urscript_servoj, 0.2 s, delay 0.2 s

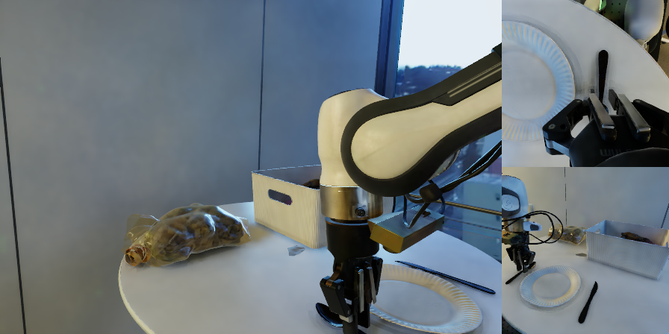R joints 4 -44 10 -168 8 117 7, 250 63 22, -13 -2 -99, 0 100 -2, 30. Camera 35 476 327, 74 -65 -15, -66 -75 3
servoj([0.0714, -0.7765, 0.1813, -2.9379, 0.1385, 2.0436, 0.1193])
rq_move(167)

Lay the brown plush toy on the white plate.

servoj([-0.0135, -0.7661, 0.1262, -2.7860, 0.0748, 1.9084, 0.1550])
rq_move(168)
